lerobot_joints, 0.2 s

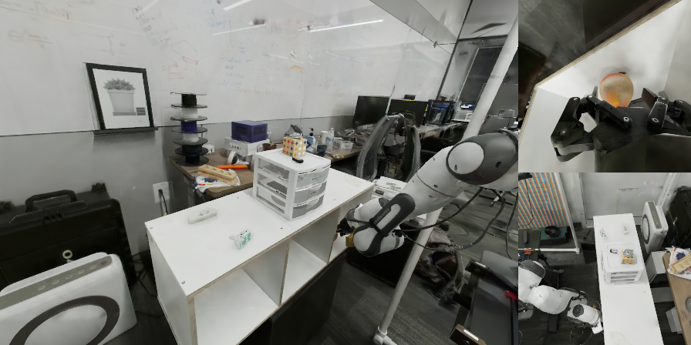R joints -35 97 7 -67 -20 198 14, 653 -296 51, 56 -14 -81, 46 87 17, 88. Camera 267 523 687, 70 -60 -38, -63 -77 6
{"j1.pos": -34.9, "j2.pos": 96.6, "j3.pos": 7.1, "j4.pos": -66.6, "j5.pos": -19.5, "j6.pos": 198.3, "j7.pos": 13.5, "grip.pos": 100}

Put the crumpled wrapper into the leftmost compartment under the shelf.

{"j1.pos": -30.1, "j2.pos": 81.8, "j3.pos": -0.8, "j4.pos": -90.6, "j5.pos": -13.1, "j6.pos": 205.4, "j7.pos": 15.6, "grip.pos": 99}
